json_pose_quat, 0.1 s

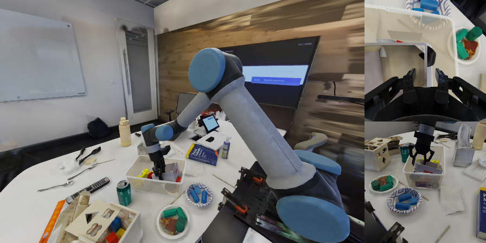R 550 144 90, -39 -2 -92, -53 82 21, 44. Camera 75 534 645, 62 -71 -34, -74 -67 3
{"arm": {"position": [0.550, 0.144, 0.090], "rotation": [0.191, 0.293, -0.935, -0.052], "gripper": 0.044}}

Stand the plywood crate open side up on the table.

{"arm": {"rotation": [0.192, 0.293, -0.935, -0.051], "gripper": 0.040}}
